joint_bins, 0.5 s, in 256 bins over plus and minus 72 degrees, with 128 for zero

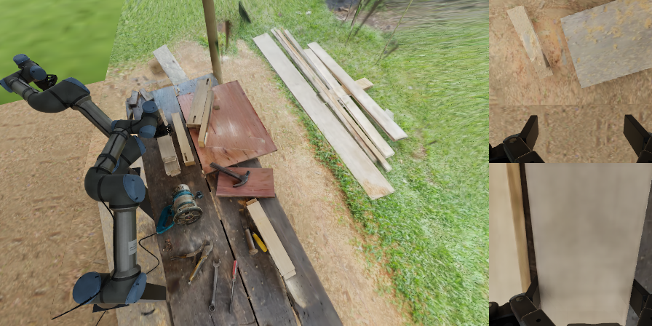R joints -9 -147 -42 -75 94 158, 251 540 101, -6 12 -99, -98 -21 3, 83. L joints 45 -141 -45 -85 90 134, -488 975 149, 0 0 -100, 0 -100 0, 88. Camera 621 -463 1279, 9 52 -85, 99 -17 0

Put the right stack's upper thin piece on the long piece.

128 128 127 129 128 128 125 128 128 128 128 128 128 255
